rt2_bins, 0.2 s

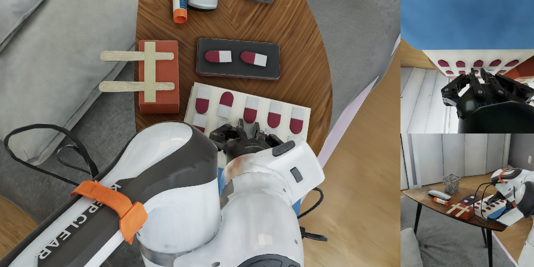R 490 -561 9, 66 -3 -75, 11 99 6, 25. Camera 299 -480 629, 27 0 -96, 10 -99 3

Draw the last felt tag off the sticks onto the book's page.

0 129 128 127 128 128 128 255
